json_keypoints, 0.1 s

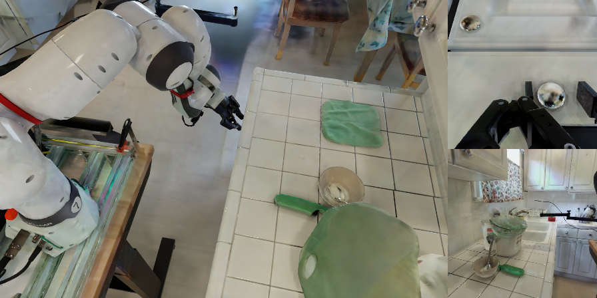R 375 542 -129, 66 -2 -75, 3 100 0, 54. Camera 427 -226 831, -9 55 -83, 99 16 0
{"arm": {"points": [295.7, 543.9, -38.9, 374.3, 504.7, -128.6, 376.6, 578.5, -128.5]}}

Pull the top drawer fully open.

{"arm": {"points": [308.3, 542.9, -42.3, 385.8, 503.7, -132.9, 388.4, 577.2, -132.6]}}
